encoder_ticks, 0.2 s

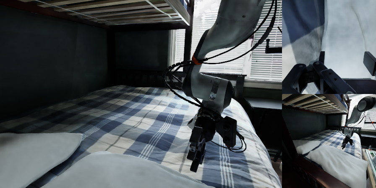R joints -13 38 -25 -127 67 99 -78, 414 -96 118, 18 84 -51, 13 49 86, 66. Camera 384 426 454, 36 -91 -21, -93 -37 0
1898,2477,1762,608,2810,3179,1165,66

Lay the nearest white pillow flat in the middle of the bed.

1888,2484,1767,622,2819,3167,1158,66
